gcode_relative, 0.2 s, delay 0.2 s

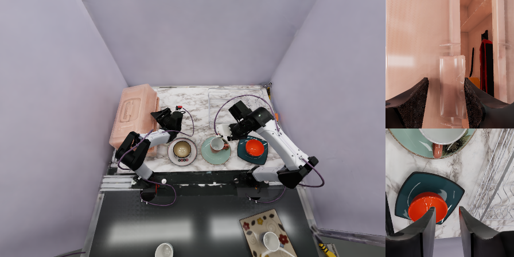R 192 -188 230, 14 23 -96, 97 16 18, 27. L 366 273 175, 77 62 -13, -1 -20 -98, 45. Camera -167 41 950, 49 0 -87, -1 -100 0

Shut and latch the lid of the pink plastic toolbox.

T1 G91 G1 X0.0 Y0.0 Z0.0 A0.0 B0.0 C0.0 S27.9
T2 G91 G1 X0.1 Y-2.0 Z-9.0 A0.1 B0.0 C-0.4 S44.4
